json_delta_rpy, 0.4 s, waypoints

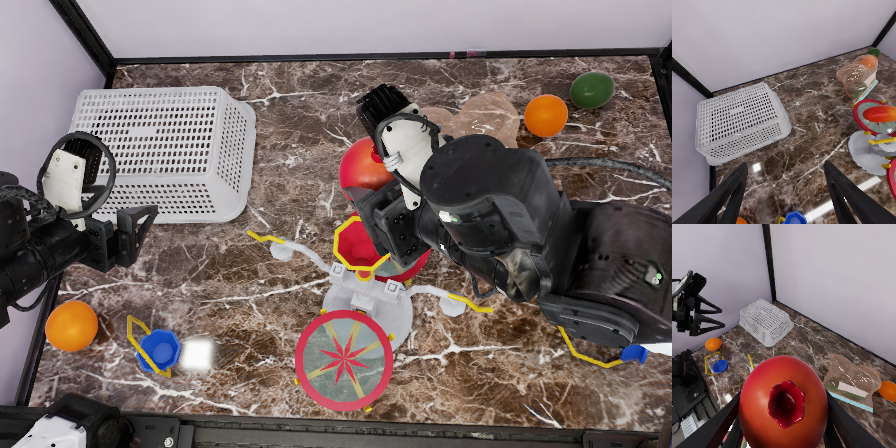R 246 -3 403, 66 58 -48, 66 -76 -2, 64. L 269 313 290, 75 -28 -60, -35 -94 0, 77. Camera -6 -5 850, 41 8 -91, 4 -100 -7

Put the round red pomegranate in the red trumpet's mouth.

{"right": {"position": {"x": -41.0, "y": 22.2, "z": -26.0}, "rotation": {"roll": -2.7, "pitch": 1.1, "yaw": 8.8}, "grip": 0.57}, "left": {"position": {"x": 0.0, "y": 0.0, "z": 0.4}, "rotation": {"roll": -0.2, "pitch": -0.8, "yaw": 0.0}, "grip": 0.82}}
